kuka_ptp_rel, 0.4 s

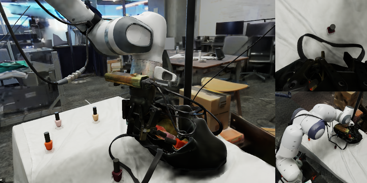R joints -2 29 0 -101 -7 115 -11, 581 -49 125, -28 -10 -96, -19 98 -5, 51. Camera 319 -477 421, 51 80 -31, 84 -55 -4

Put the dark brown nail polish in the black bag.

PTP_REL {A1 0.74, A2 3.96, A3 -0.15, A4 4.57, A5 -1.25, A6 -8.20, A7 -1.59}
GRIP(50.5)
